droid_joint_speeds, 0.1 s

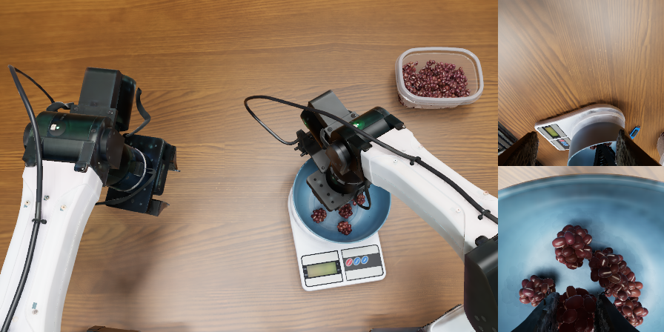R joints 29 98 67 -61 -1 -3, 260 -105 89, -1 1 -100, 54 -84 -2, 19. L joints -8 81 75 -77 17 -84, 250 167 209, 8 -29 -95, 96 -25 15, 48. Camera 33 42 912, 33 0 -95, -4 -100 -1

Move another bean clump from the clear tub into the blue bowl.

[-0.01, 0.00, -0.02, -0.01, 0.00, -0.01, 0.90, 0.00, 0.00, 0.00, 0.00, 0.00, 0.00, 0.46]
